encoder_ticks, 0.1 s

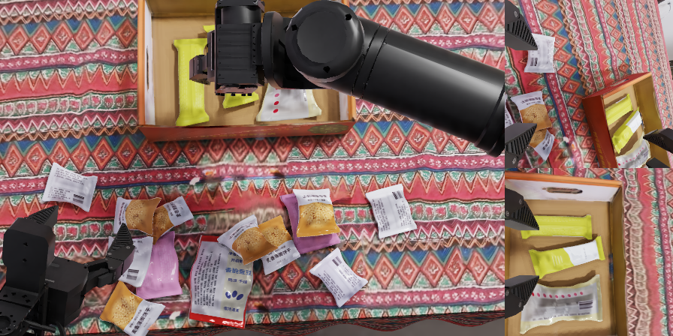R joints -83 -19 88 -79 -152 22 -71, 527 23 117, 25 10 -96, -2 -99 -11, 59. L joints 26 24 23 -162 47 86 10, 335 223 95, 67 -16 -72, -30 -95 -6, 88. Camera 154 14 1016, 26 -1 -97, -5 -100 0
1099,1827,3055,1146,323,2300,1244,59,2344,2319,2307,200,2585,3022,2162,88

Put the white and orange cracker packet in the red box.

1101,1774,3050,1095,320,2300,1240,60,2237,2410,2335,311,3037,3065,2522,87
